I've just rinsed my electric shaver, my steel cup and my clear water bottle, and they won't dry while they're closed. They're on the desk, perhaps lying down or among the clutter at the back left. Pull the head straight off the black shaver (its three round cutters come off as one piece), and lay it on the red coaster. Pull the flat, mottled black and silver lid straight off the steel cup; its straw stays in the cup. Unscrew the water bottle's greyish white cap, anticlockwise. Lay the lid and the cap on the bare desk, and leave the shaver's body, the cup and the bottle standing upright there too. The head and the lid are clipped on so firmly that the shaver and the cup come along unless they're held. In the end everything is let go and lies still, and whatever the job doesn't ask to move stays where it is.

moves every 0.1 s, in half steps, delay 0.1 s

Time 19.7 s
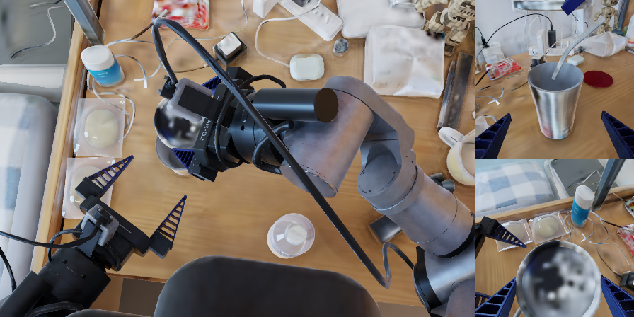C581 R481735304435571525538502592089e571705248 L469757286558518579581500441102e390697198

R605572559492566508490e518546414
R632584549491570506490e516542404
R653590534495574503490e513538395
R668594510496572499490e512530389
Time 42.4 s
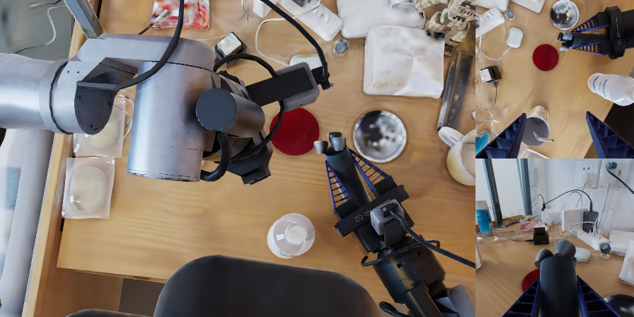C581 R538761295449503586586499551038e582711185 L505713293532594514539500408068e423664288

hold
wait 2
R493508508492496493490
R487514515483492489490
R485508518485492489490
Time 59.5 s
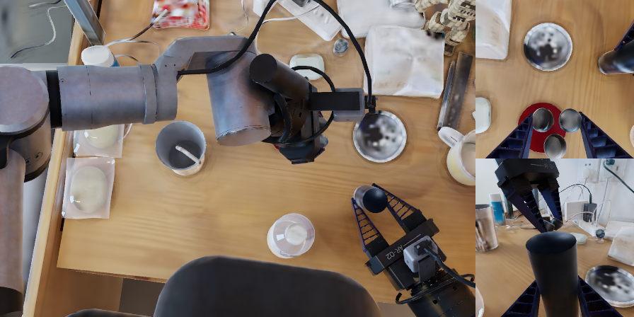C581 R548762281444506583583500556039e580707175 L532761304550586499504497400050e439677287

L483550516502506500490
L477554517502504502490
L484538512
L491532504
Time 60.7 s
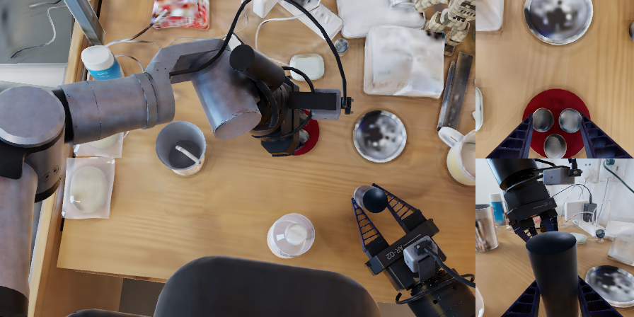C581 R548762281444506583583500556039e580707175 L527777308550587499498500400050e440685283

L498512500
L500508498
L500504498
hold
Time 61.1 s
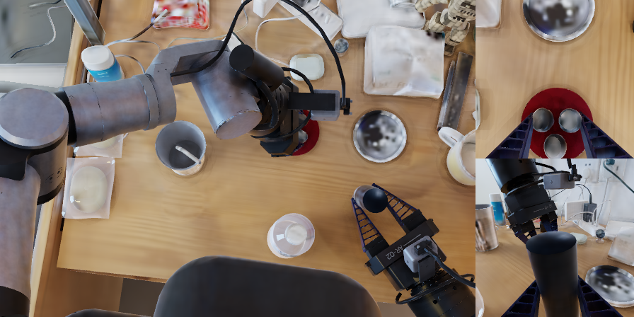C581 R548762281444506583583500556039e580707175 L527778308550587499498499400050e441686283

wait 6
R500498500500500500540
R500498500500500500540
R502500500498500500540
R502502500498500498531
R502502500500500498516
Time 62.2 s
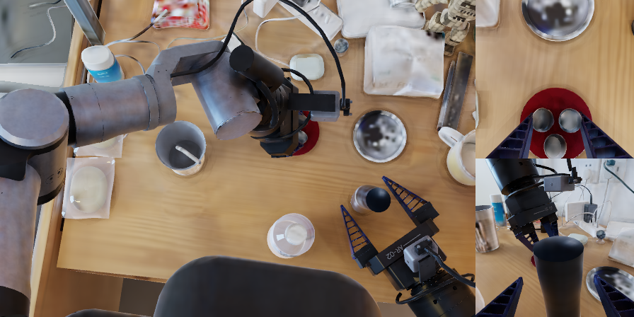C581 R548762281444507583583500556089e580707175 L527778308550587499498499400050e441686283

R500500500500500500507
hold
hold
hold
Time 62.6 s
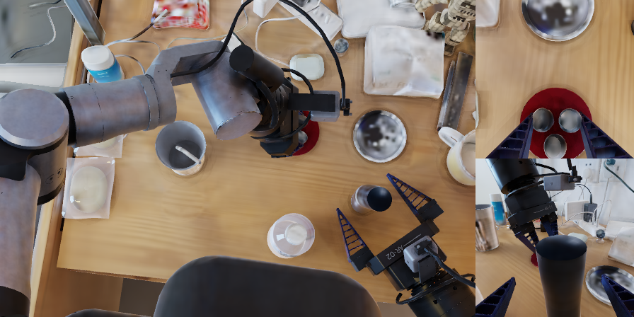C581 R548762281444507583583500556095e582703172 L527778308550587499498499400050e441686283

R524490470e509480477
R571460404498502500500e527434437
R596434360e538394412
R569438386e530406434
R526470449e512456473
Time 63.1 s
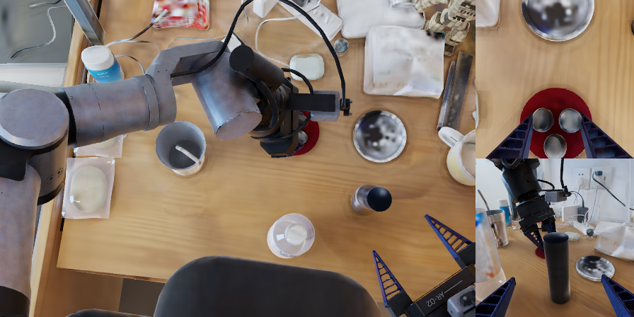C581 R563751259445507583583501555095e586693163 L527778308550587499498499400050e441686283

R504492489
hold
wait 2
R458506495500490500500e499506504
R369516482500468500500e493516508
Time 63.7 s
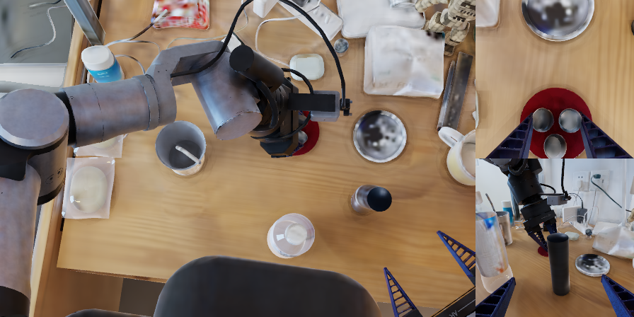C581 R560751257443508581582500558095e587690161 L527778308550587499498499400050e441686283

R309514469500454502500e490526512
R344500471502464502500e490520510
R430496489502486502500e495508505
R486498501
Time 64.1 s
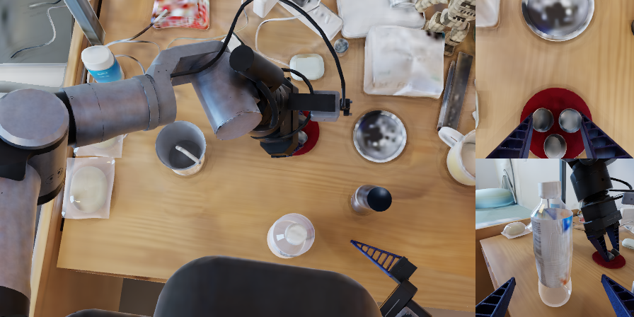C581 R531752252425507566566500575095e585692162 L527778308550587499498499400050e441686283

hold
hold
hold
L500500500502500500518
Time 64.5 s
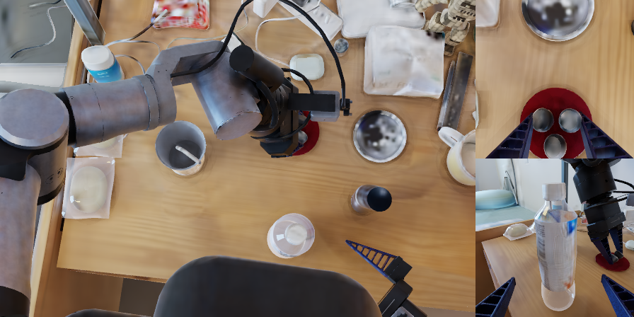C581 R531752252425507566566500575095e585692162 L527778308550587499498499400050e441686283

L500500500502500500518
L496478499500500500514
L494456501
L496426491499502504500
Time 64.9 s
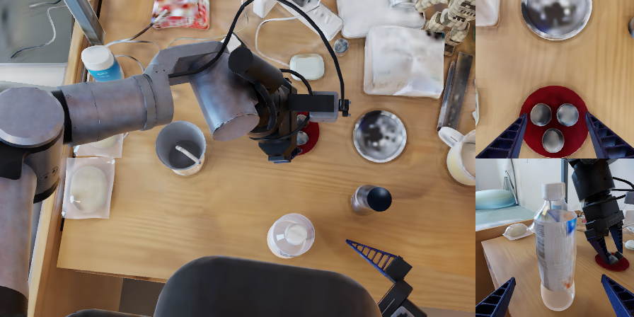C581 R531752252425507566566500575095e585693162 L526776308549587499499499400066e439684284

L497406478498502509500
L501398469498500511500
L502400461499500513500
L503400456498498517500
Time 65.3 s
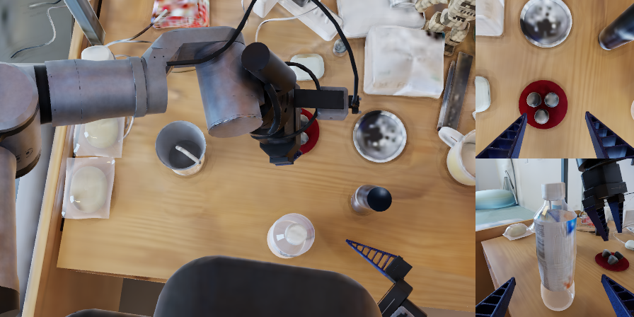C581 R531752252425507566566500575095e585693162 L524756301541591496500496400066e438671288

L505400456496494519500
L506402454498492519500
L503406450500490518500
L501416440500490520500
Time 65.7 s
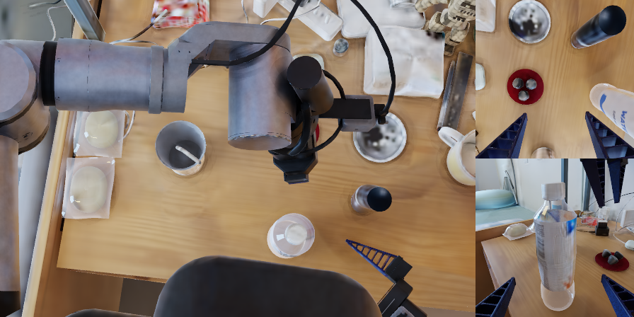C581 R531752252425507566566500575095e585693162 L524736291527596495509493401066e444657290

L497424433500490520500
L497444433502492518500
L495462440503494516500
L494472446503496516500
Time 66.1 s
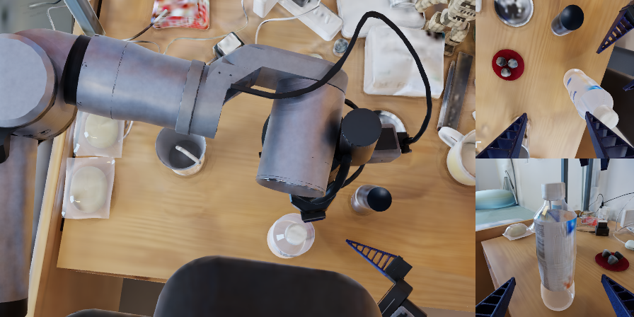C581 R531752252425507566566500575095e585693162 L522725277512599496517494402066e452648289

L497482470504498507500
L498488474503498505500
L495492470504496507500
L497492470503500505500
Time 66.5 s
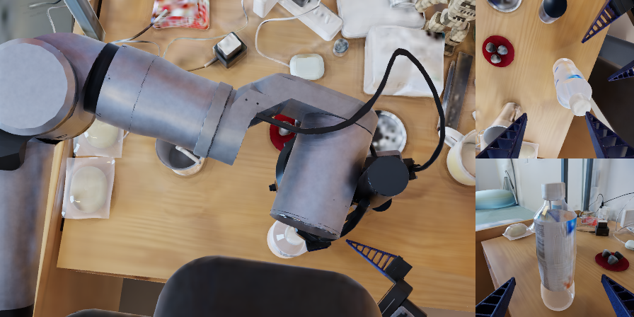C581 R531752252425507566566500575095e585693162 L521722270506600498520497402066e457644287

L497492476503500505500
L498494480
L500496484503500503500
L499496488
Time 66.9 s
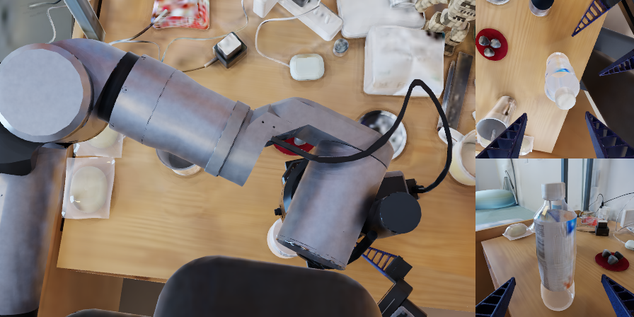C581 R531752252425507566566500575095e585693162 L520721265503600499520498402066e460643286

L500496490500498502500
L498496490
L500496492502498502500
L500496492
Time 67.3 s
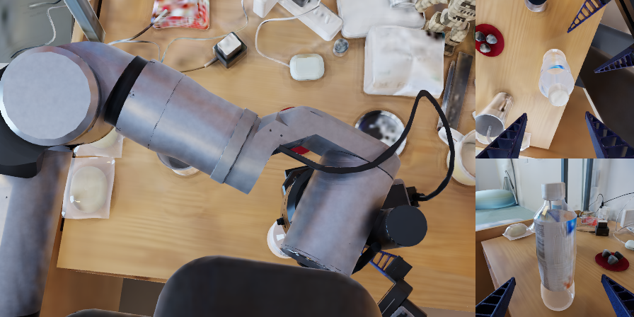C581 R531752252425507566566500575095e585693162 L520721263500600499522499402066e462642286

L501496496
L502498498
hold
hold
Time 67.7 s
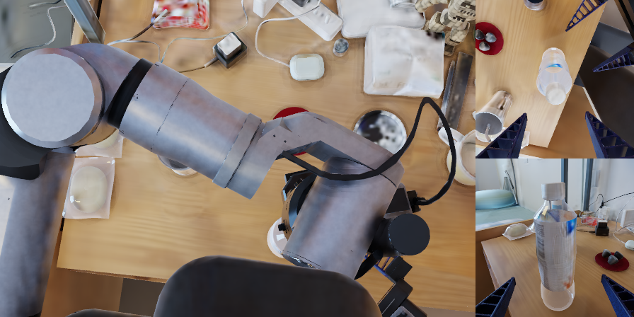C581 R531752252425507566566500575096e585693163 L520721262500600499522499402066e463642285

hold
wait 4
R483508516e500512510
R446522551e495540534
R416526572e491556553
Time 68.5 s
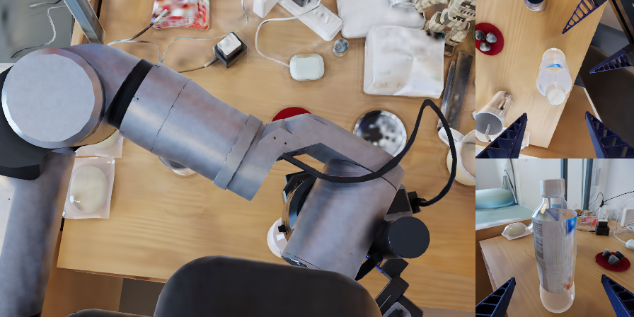C581 R528754255425508566566500575096e585695164 L520721262500600500522500402066e463642285

R424516556e494544546
R462506523e497520523
R490502502
hold
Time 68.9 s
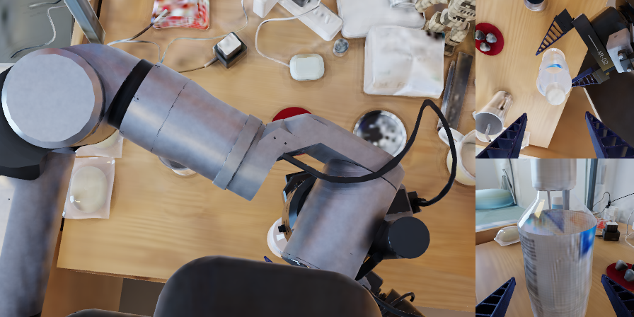C581 R517757264425507566566500575096e584702171 L520721262500600500522500402066e463642285

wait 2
L498528502e502514502
L495580505e503538505
L485596499e503546505
L485552495e502526502
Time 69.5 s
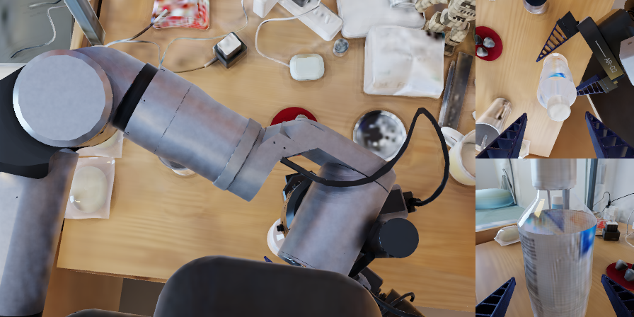C581 R517757264425507566566500575096e584702171 L520733263501600500522500402066e463646286

L493512497
hold
hold
hold
R500500500500500500460
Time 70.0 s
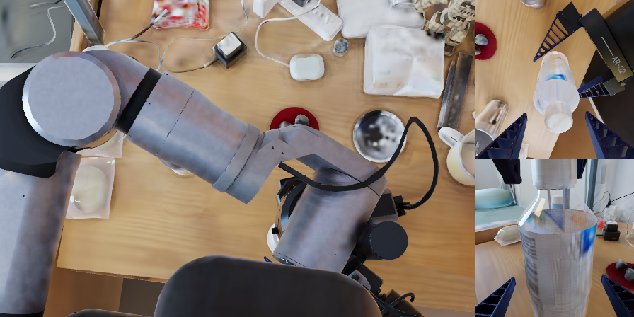C581 R517757264425507566566500575096e584702171 L519734263500600500522500402066e463648286

R500498500500500500460
R500498500500500500460
R502500500500500500460
R502500500500500500460
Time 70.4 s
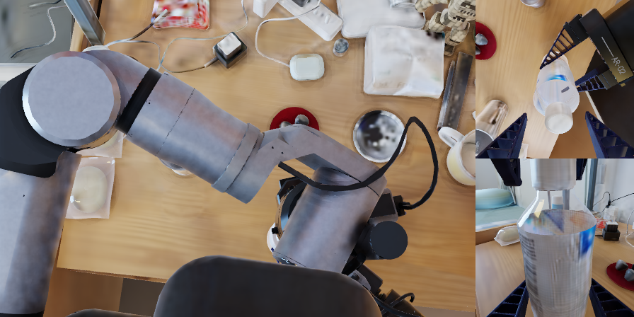C581 R517757264425507566566500575061e584702171 L519734263500600500522500402066e463648286

R502500500500500500460
R502500500500500500460 L500500500500500502460
L500500498500500502460
L499500496500500500460
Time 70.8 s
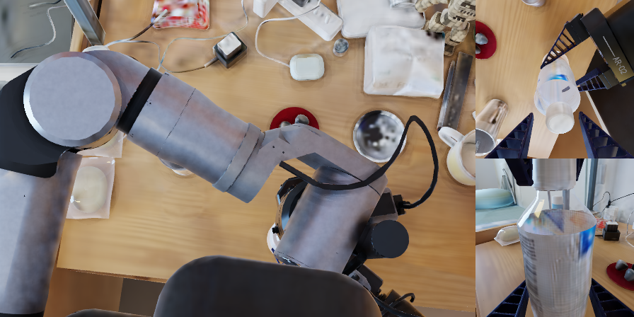C581 R517757264425507566566500575061e584702171 L519734263500600500522500402043e463648286

L500498498500500500467
L498498500500500500472
L498498500500500500472
L498498500500454502472
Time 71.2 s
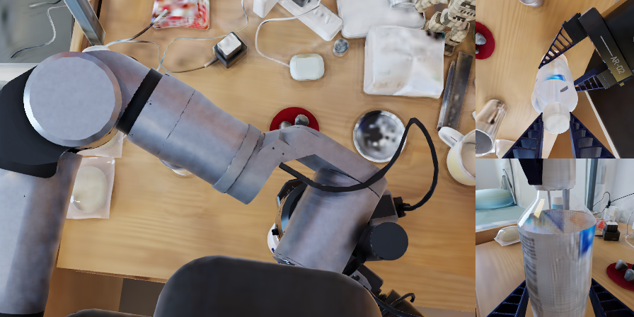C581 R517757264425507566566500575061e584702171 L519734262500600500522499402028e463648286

L500498500500406502490
L500496502500394500490
L500496502500396500490
L498496500500396500490
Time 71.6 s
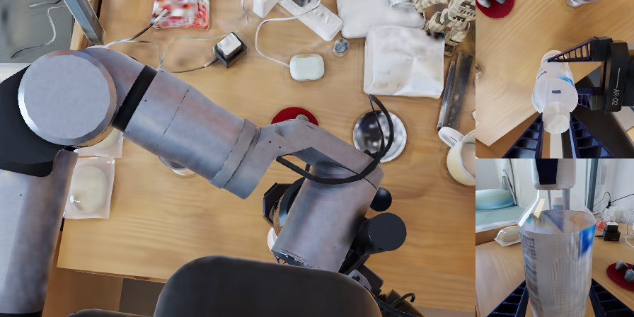C581 R517757264425507566566500575061e584702171 L519734262500600499584500446028e462647287

L498496500500396500490
L498496500500398502490
L498498500500396502490
L498498500500396500490
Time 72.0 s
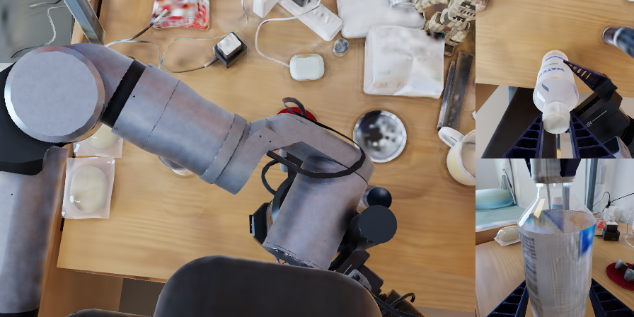C581 R517757264425507566566500575061e584702171 L519733262500600499597500525028e460645287

L498498500500398500490
L498500500500398502490
L498500500500398502490
L496488501502444500490
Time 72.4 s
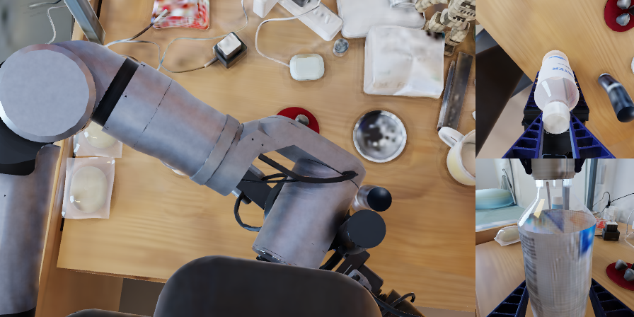C581 R517757264425507566566500575061e584702171 L519733262500600499557500582028e458643287

L496476501502490500490
L498484500
L498496500
hold
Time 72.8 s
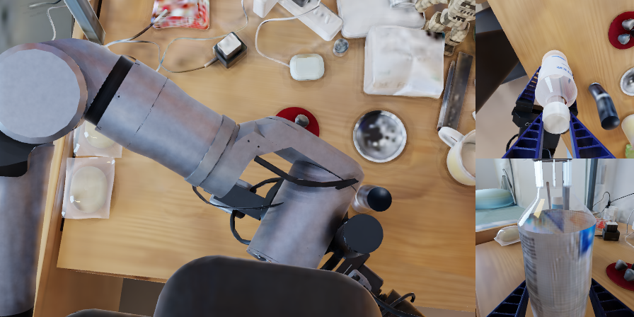C581 R517757264425507566566500575061e584702171 L519730262501600500544500590028e457640287

hold
L486480501500506500490
L473460506500512498490
L456476512499518494490
L441500511498522492490
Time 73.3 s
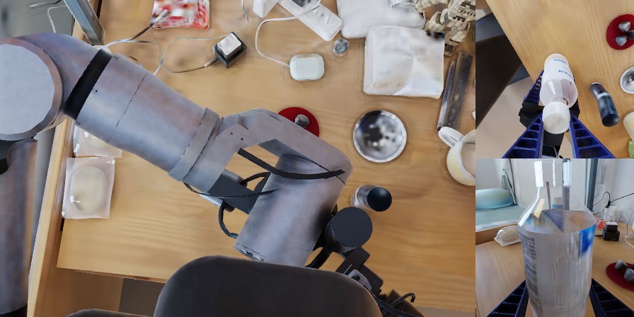C581 R517757264425507566566500575061e584702171 L513725264502600500552499585028e450639287

L448508505496518493490
L454524504497516495490
L452540505497516495490
L446544504497516495490
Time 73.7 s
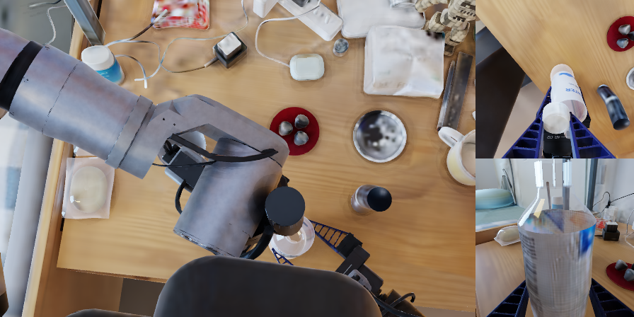C581 R517757264425507566566500575061e584702171 L503728265506600498562497578028e437641289

L453550500497514497490
L456558497498512498490
L458560495498512498490
L472538496498506500490
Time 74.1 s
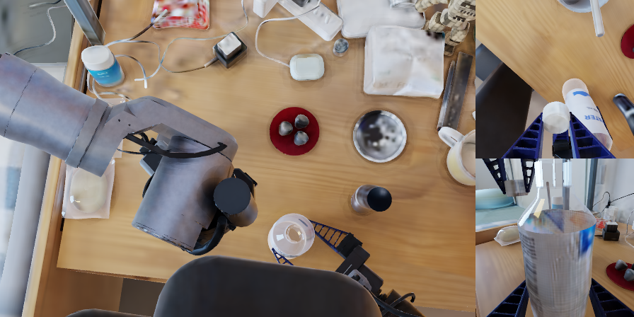C581 R517757264425507566566500575061e584702171 L493741266509600497571496570028e427647288

L474538493498504500490
L470552496500508500490
L461564490498508502490
L476540493
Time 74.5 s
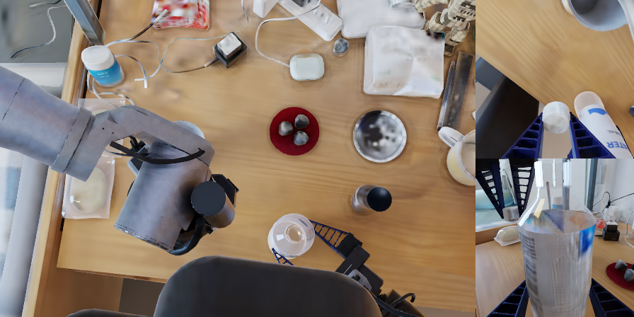C581 R517757264425507566566500575061e584702171 L488749266508600496574496567028e423652288

L475540491500502502490
L472554492503506503490
L462564484499506506490
L477540491
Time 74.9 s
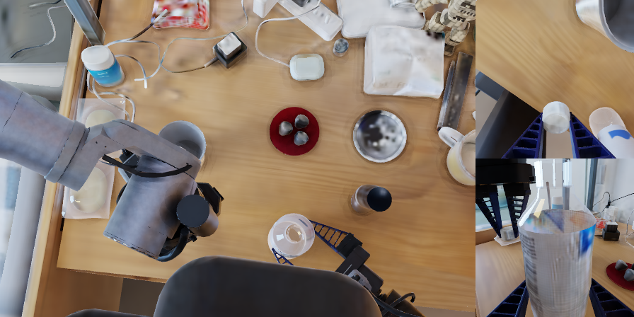C581 R517757264425507566566500575061e584702171 L481759265506600498576497564028e421658287

L479542490501502504490
L478552493503504503490e490552490
L473552488501502506490e482556485
L484536491
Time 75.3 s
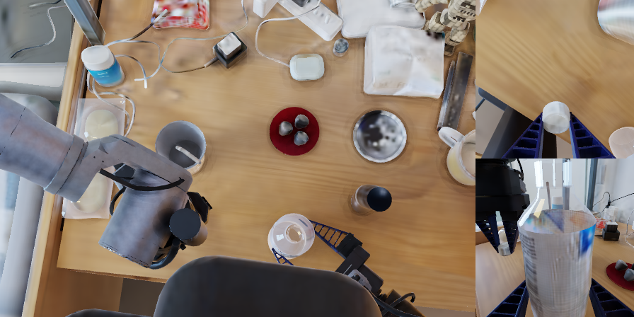C581 R517757264425507566566500575061e584702171 L475770263502600499578499562028e419667286

L492530493
L493528497500502502490
L493526497
L495520497e487532487
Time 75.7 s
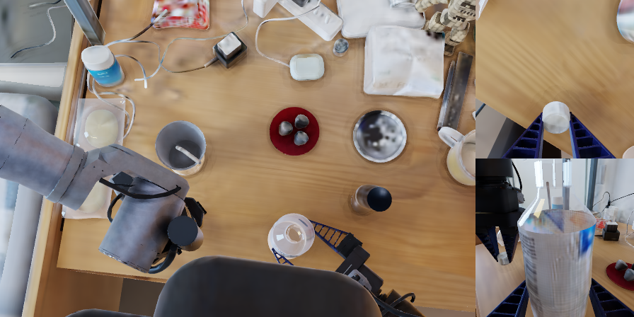C581 R517757264425507566566500575061e584702171 L474776263501600500579499562028e418672284

L497516497e484534485
L500514498
L498512500
L500512498
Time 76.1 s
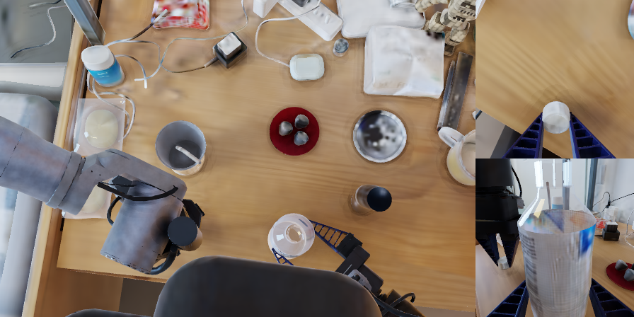C581 R517757264425507566566500575061e584702171 L473778263501600500579500562028e416676283

L500512498
L500512498
L500506498e494518491
Le494514493
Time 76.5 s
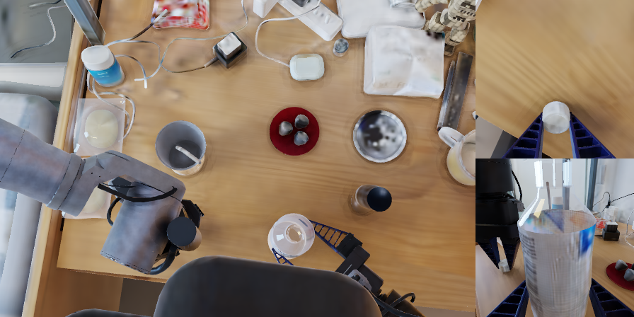C581 R517757264425507566566500575061e584702171 L473780262500600500579500561028e416677282

hold
hold
hold
R500498500500500500536 L502500500500500500528
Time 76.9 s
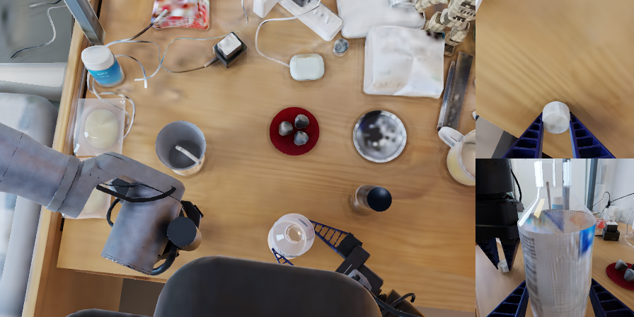C581 R517757264425507566566500575061e584702171 L473780262500600500579500562028e415679281

R500498500500500500536 L502500500500500500528
R503498497500500500529 L502488500500500500522
R505496495500498500509 L500476500500500500505
R507496494 L500474502
